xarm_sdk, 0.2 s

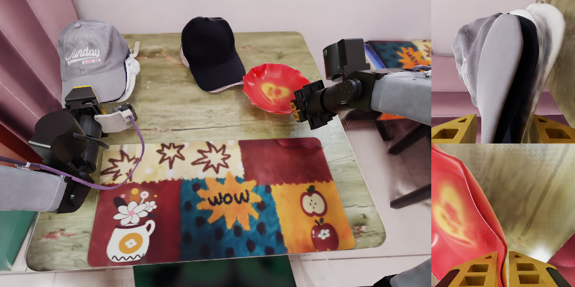R 441 -243 80, 50 18 -85, -79 -30 -53, 4. L 444 257 143, 99 11 -7, -7 -3 -100, 35. Camera 57 2 556, 52 -5 -85, -5 -100 2
right.set_servo_cartesian([440.8, -242.7, 80.3, -148.0, -0.5, -69.3])
right.set_gripper_position(37)
left.set_servo_cartesian([444.3, 257.4, 143.2, -93.9, -1.1, -83.4])
left.set_gripper_position(324)

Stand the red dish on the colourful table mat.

right.set_servo_cartesian([397.9, -229.7, 86.3, -148.1, -0.3, -65.5])
right.set_gripper_position(0)
left.set_servo_cartesian([438.5, 256.8, 154.3, -96.9, -4.4, -83.2])
left.set_gripper_position(0)
